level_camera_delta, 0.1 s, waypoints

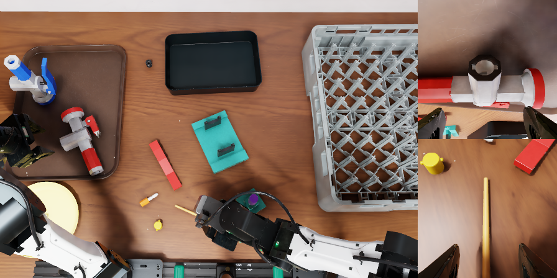R -7 857 104, -64 71 28, 40 -1 92, 44. L -405 801 280, 36 89 28, -46 -9 88, 58. Camera 898, 0 94 34, 100 0 0

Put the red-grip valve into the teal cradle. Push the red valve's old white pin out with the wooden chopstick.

R501501500500500500501 L508511504500502496499
